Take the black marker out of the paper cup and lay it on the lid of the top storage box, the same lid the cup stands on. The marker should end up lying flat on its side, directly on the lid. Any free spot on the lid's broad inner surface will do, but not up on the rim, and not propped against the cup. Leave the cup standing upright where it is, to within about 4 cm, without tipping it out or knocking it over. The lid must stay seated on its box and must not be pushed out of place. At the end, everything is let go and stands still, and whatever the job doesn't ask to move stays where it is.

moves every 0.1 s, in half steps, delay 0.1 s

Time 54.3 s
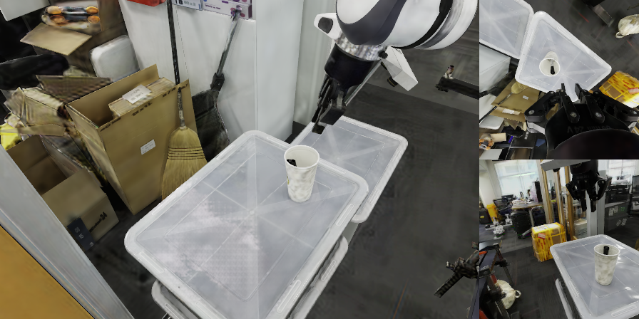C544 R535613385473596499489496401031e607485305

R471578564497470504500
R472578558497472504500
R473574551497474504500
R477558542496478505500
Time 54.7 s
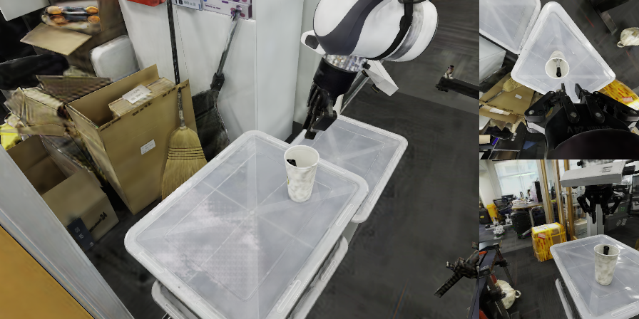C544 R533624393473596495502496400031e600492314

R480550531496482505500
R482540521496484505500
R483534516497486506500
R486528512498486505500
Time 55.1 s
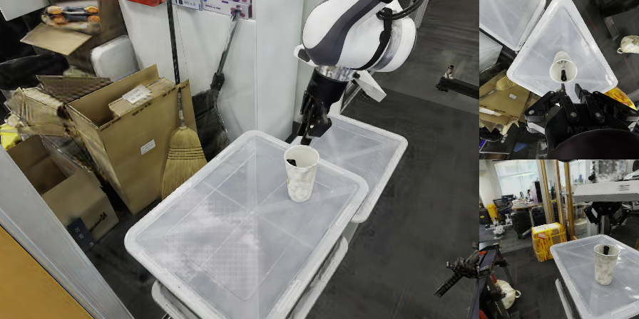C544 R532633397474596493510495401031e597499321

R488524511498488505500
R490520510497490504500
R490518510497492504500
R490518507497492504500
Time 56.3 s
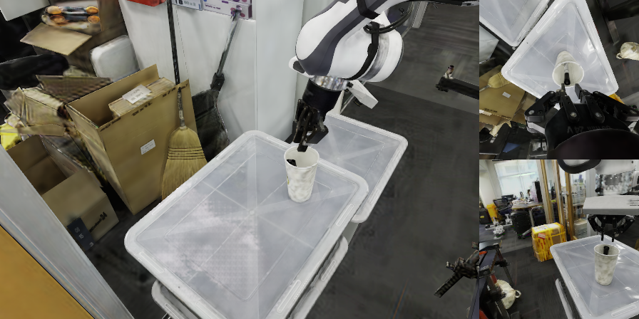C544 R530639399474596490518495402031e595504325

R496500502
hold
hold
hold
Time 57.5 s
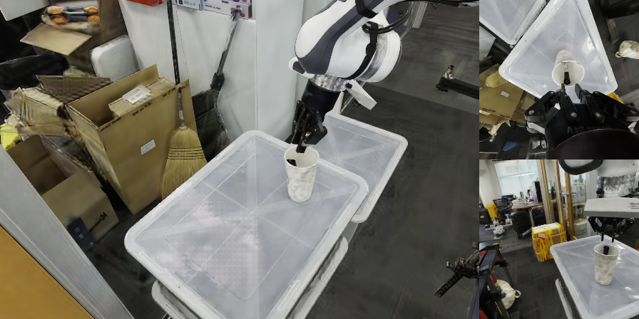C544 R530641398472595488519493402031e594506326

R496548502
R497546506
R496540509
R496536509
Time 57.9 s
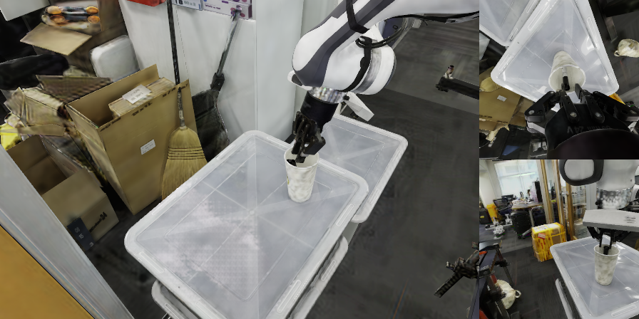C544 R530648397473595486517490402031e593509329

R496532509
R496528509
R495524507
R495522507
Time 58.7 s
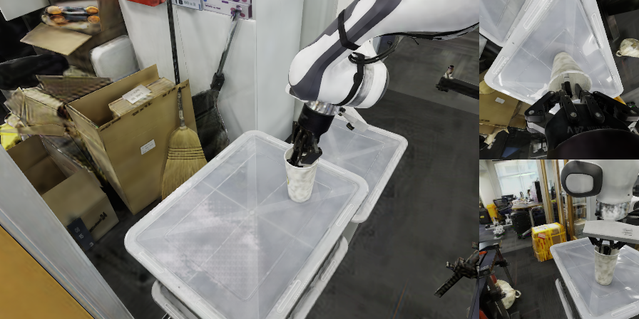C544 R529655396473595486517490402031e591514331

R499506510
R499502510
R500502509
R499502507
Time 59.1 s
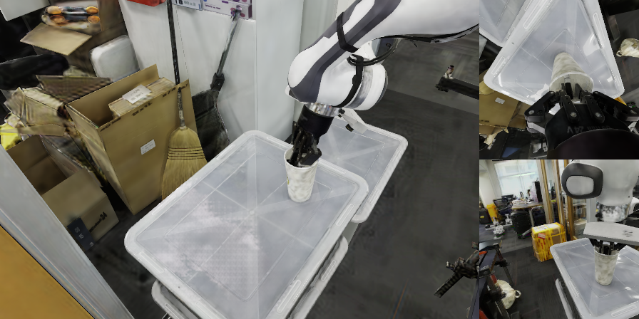C544 R529656397472595486517491402031e591515331

R500504504
hold
hold
hold
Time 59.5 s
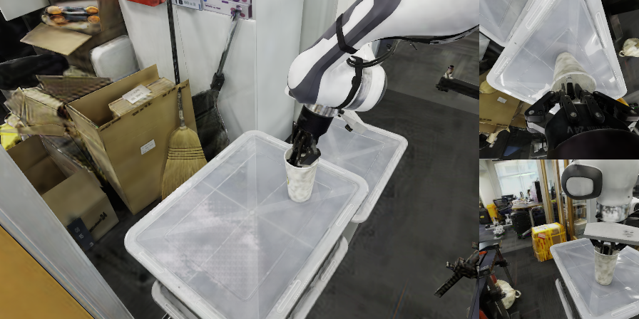C544 R528656398472595488516492402031e591515332

hold
hold
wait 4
R502498499500500500469
R502498499500500500469
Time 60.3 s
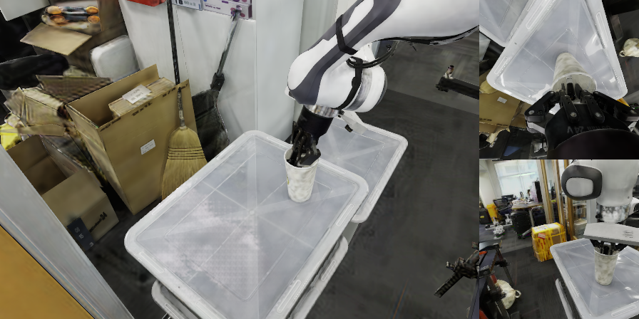C544 R528656398472595488516493402030e591515332

R502498499500500500472
R501498497500500500481
R501498497500500500482
R502498499500500500482
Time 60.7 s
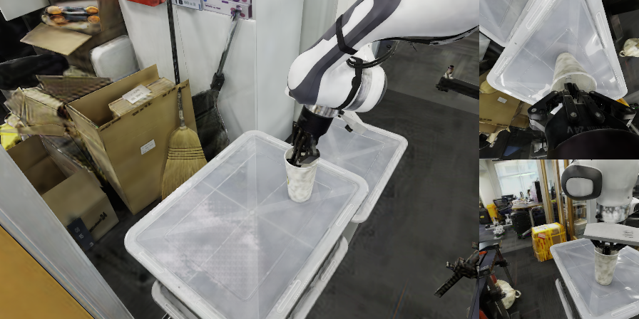C544 R528656398472595488516493402018e591515331

R502488499500500500482
R499478498
R493446499
R487416500
R478376498
R476350493
R479334491496500493490
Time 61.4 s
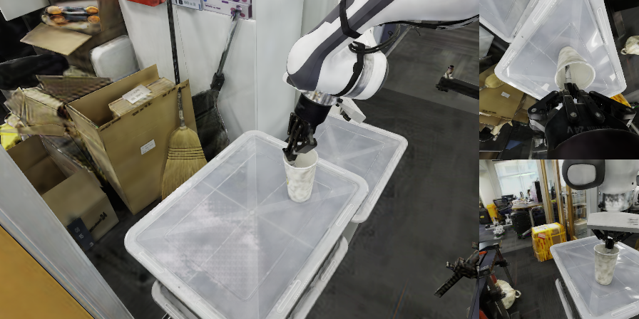C544 R525646400470595490517495402018e593510329

R485328490496500493490
R494354489497502490490
R502382492497502490490
R510432493497504490490
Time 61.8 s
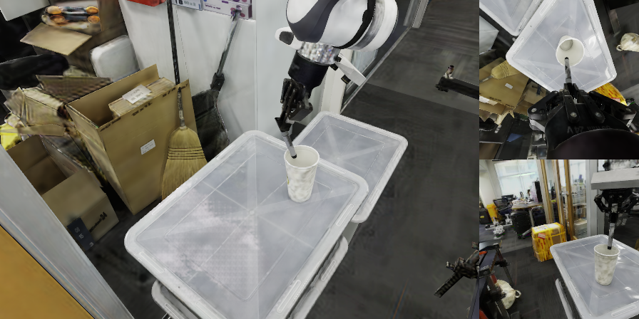C544 R520622400469594489518495402018e597500323

R512470493497504490490
R514494492497504490490
R514504492497502490490
R512502493497502490490
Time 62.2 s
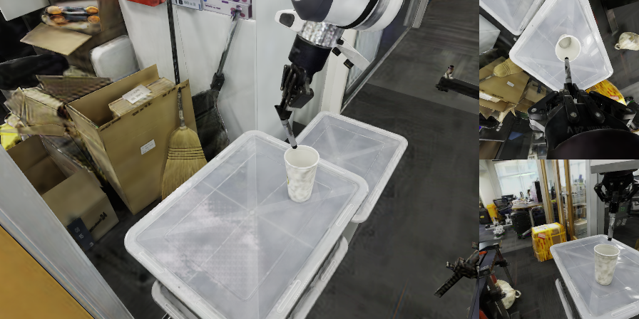C544 R520616400469594489518494402018e598497320

R507498496498502492490
R504496498
R499494503
R497494504
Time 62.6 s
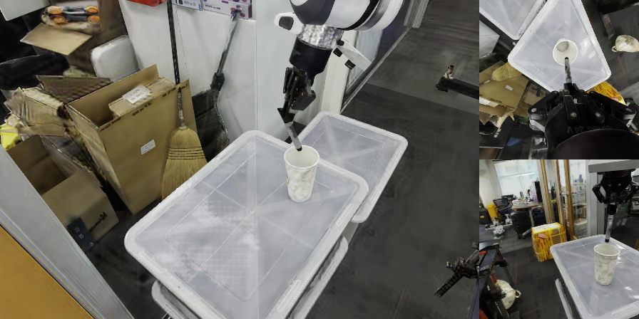C544 R521616399473595488516493402018e598497319

R497494504
R497496504
hold
hold
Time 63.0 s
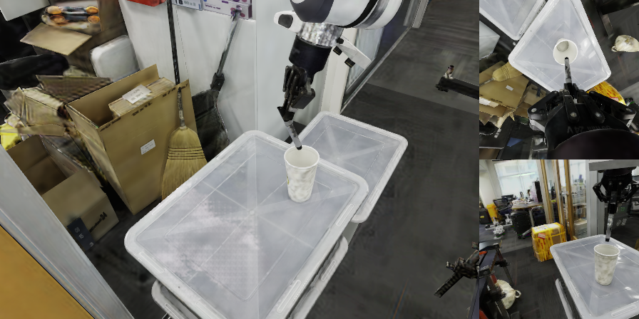C544 R521616399473596488516493402018e598497319

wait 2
R495500487503496496490
R490496473507492492490
R480496447512486484490
R473494424517482477490
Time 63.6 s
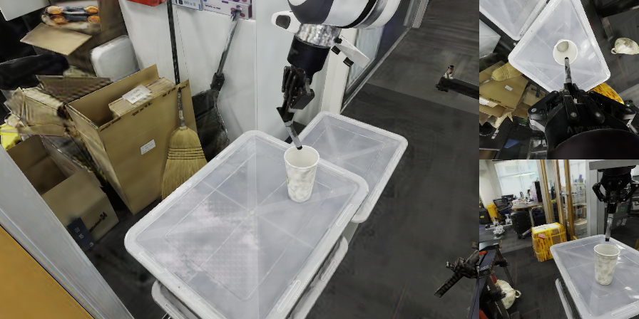C544 R520616398476596489519494402018e597497318

R475496425518484479490
R477504419520484478490
R481512422522482477490
R487516434521484480490
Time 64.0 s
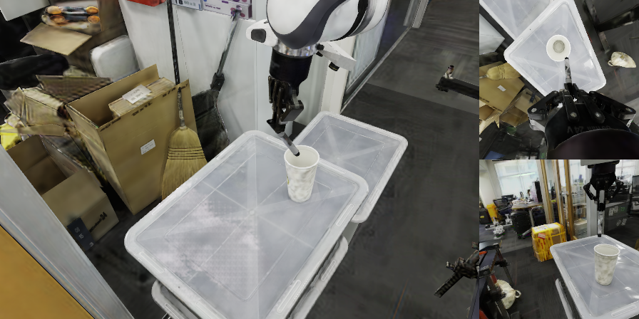C544 R515615386489599495528498404018e594495312

R484528432521484480490
R484538432523482479490
R487538441519484481490
R480552442521482480490
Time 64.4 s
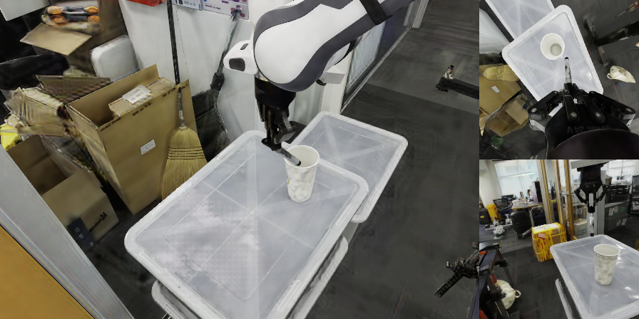C544 R513618376503600504537503407018e590495305

R478564446522480477490
R481564456519482481490
R479576457518480479490
R479582461520478478490
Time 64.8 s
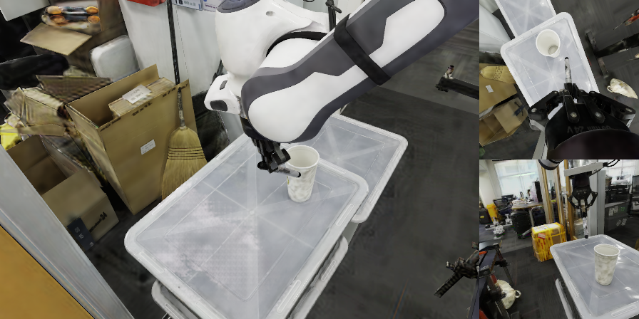C544 R510625366514598514546506411018e584497300

R479574473518480479490
R475580475520480478490
R473586476521480475490
R478580480519482476490
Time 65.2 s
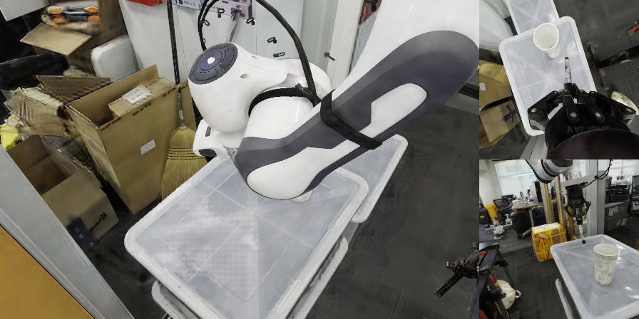C544 R509635360524594525556508417018e577503296

R479588482519480476490
R478594485520478473490
R481584490519482476490
R481590490520480473490
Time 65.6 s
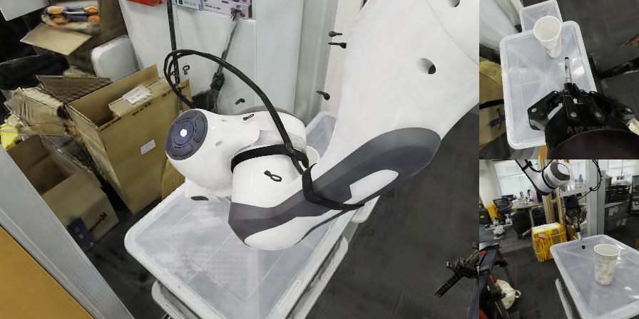C544 R508646356532587536565508424018e569512291

R482596492520480473490
R483588493519480476490
R484596495519480476490
R485598497520478473490
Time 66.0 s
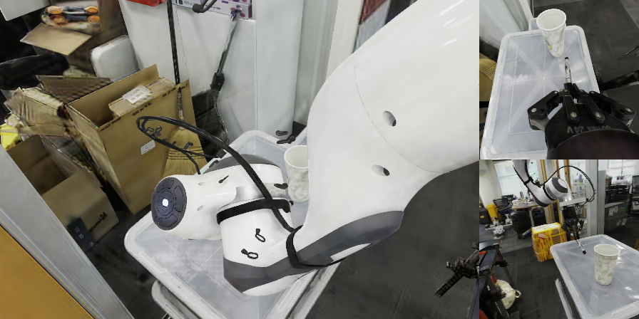C544 R507657354539579547572505431018e562524286

R485592497519480476490
R486588499517482477490
R487580500515484481490
R488570502512486484490
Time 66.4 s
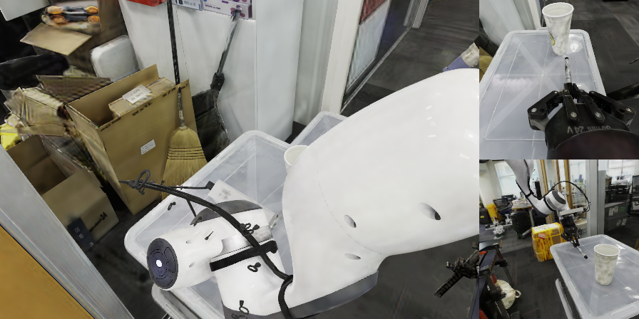C544 R506668354543569558579502439018e557538282

R489556501509490488490
R491548500505494493490
R493542499
R495540498
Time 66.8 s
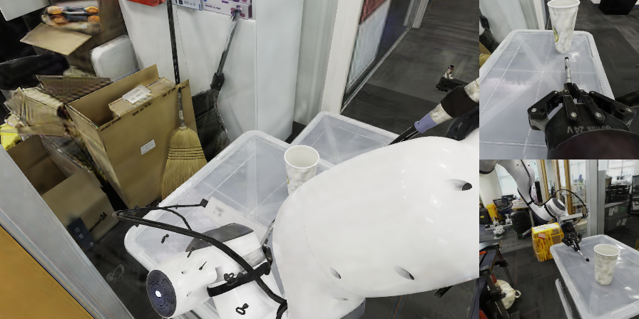C544 R505674354544564563582501442018e555547281

R498540496
R500536496
R502538495
R502538495
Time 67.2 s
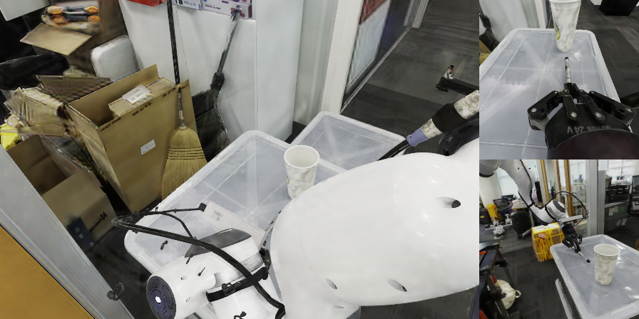C544 R504676354544563564582501443018e555550281

R503538496
R504534495
R504530495
R504526495
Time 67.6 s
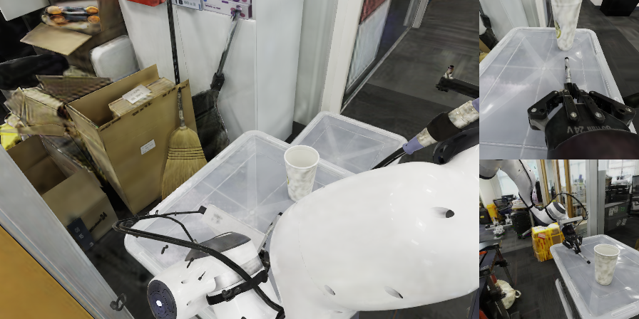C544 R504678354544562565582501443018e555552281

R503524494
R503524494
R506524494
R506524494
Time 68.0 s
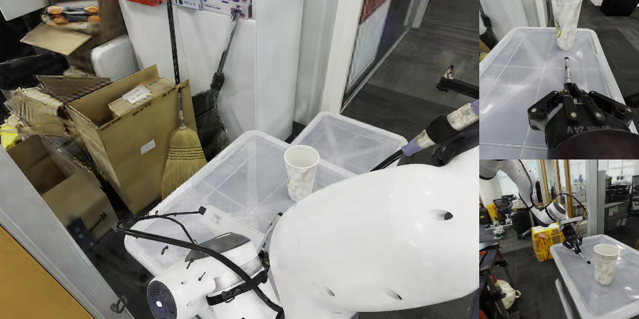C544 R504679355544562565583501444018e555553281

R503518494
R501512493
R499506494
R499500494
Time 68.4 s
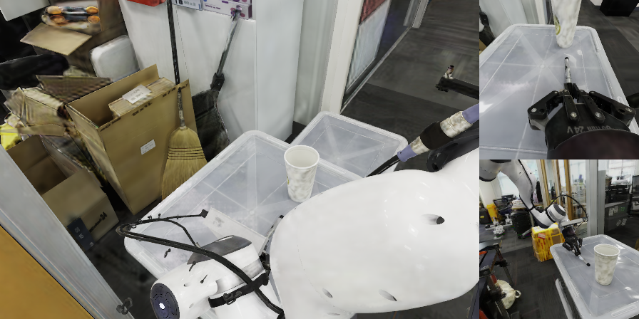C544 R505681354544563564582500443018e555555281

R500498496
hold
hold
hold
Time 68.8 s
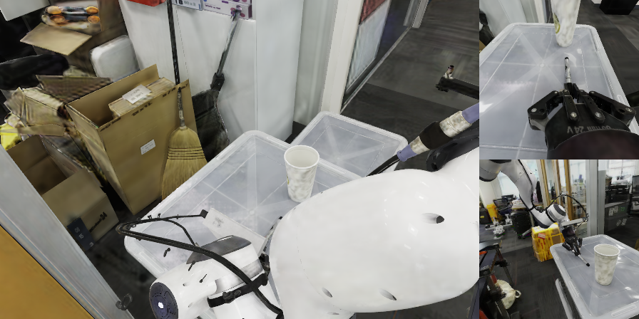C544 R504682354544563564582500443018e555555282

hold
R502498499499500498540
R502498499499500498540
R502498499499500498540
R502498499499498498540
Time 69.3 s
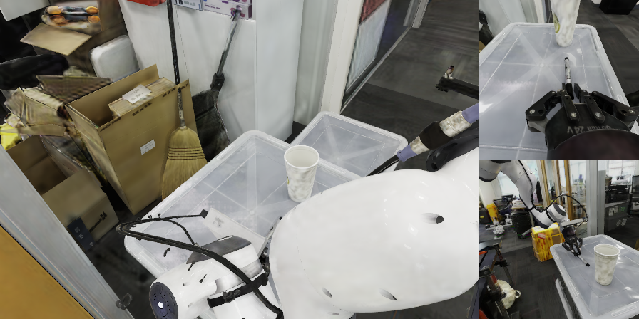C544 R504682354544563564582500443032e555555282

R500482500499500498540
R499468498500500500540
R495428491500500500535
R493394483500500500527
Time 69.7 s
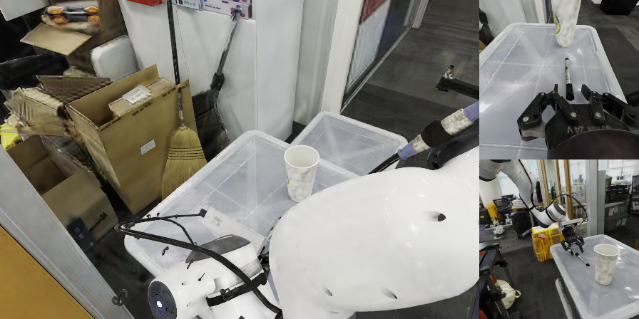C544 R504680354544563563582500443066e555553281

R491370471499500498518
R490356460501498497509
R494380460
R502410465
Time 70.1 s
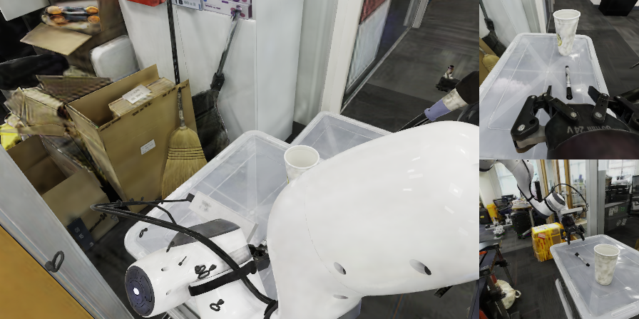C544 R499664351544564563582500443089e556543280

R512448480
R516478491
R518492499
R514496501
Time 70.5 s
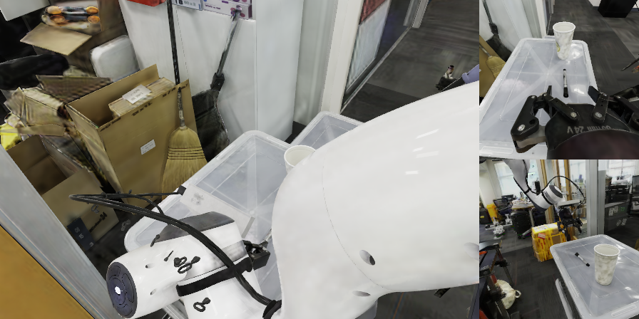C544 R499655347544564563582499443089e557536277

R510494501
R505494502
R503492501
R501492502
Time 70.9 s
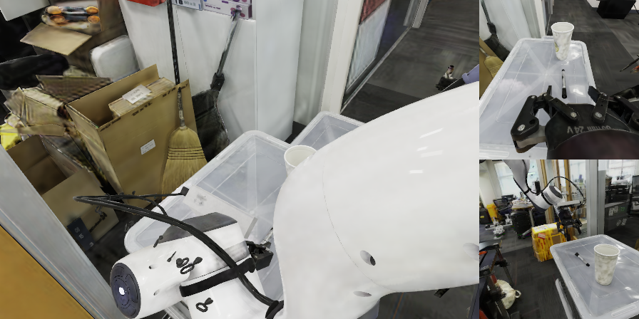C544 R500656347545564563582498443089e557535277

R499494503
R499496503
R497500504
R497502504
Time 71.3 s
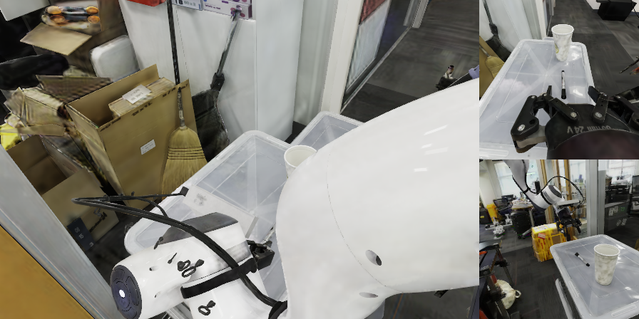C544 R500655347545563563582498444089e557534277

R497504504
R496504502
hold
hold
